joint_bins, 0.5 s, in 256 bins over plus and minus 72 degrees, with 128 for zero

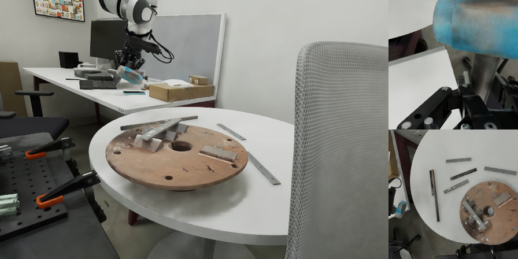R joints 10 39 35 -95 -3 128 -47, 484 483 175, -21 24 -95, -98 0 22, 27. Camera 150 -499 298, 57 75 -34, 81 -58 9

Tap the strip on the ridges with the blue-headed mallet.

161 154 110 159 103 146 139 0
